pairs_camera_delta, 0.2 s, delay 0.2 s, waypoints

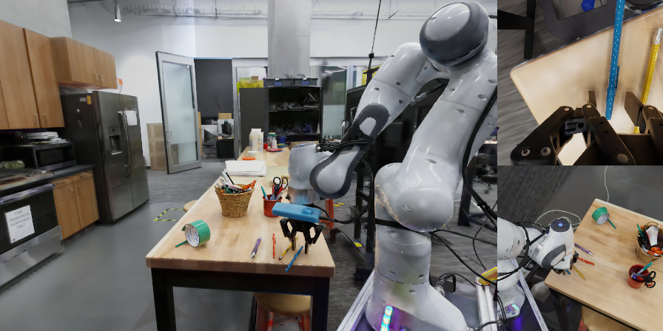R 169 271 814, 1 98 20, -87 -9 49, 36. Camera 440, -1 -98 -19

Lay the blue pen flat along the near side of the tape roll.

position x=+1 y=+1 z=-1 rotation rx=-0.3 ry=-0.2 rz=+0.0 grip=-4
